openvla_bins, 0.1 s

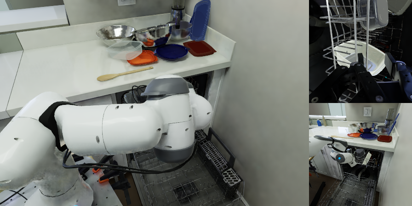R 88 -13 1168, -28 -9 96, -20 -97 -15, 40. Camera 547, -1 -77 -64

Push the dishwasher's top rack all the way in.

128 128 128 128 128 128 116
